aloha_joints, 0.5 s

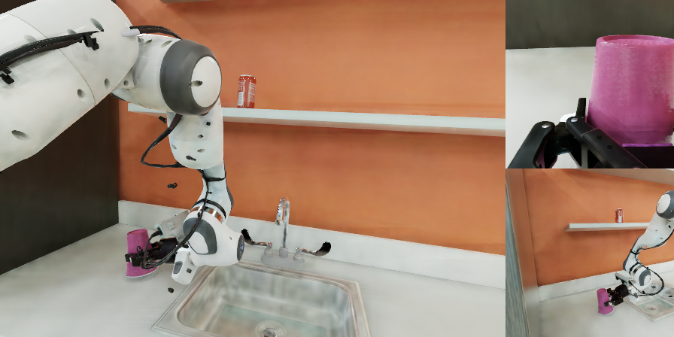R joints -20 47 12 -113 72 108 21, 538 171 63, 3 97 -23, 100 -3 0, 74. Camera -95 -344 450, 96 25 -15, 26 -96 6
[-0.346, 0.821, 0.217, -1.972, 1.265, 1.882, 0.366, 0.85]

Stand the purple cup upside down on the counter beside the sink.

[-0.367, 0.858, 0.199, -1.925, 1.211, 1.821, 0.372, 0.85]
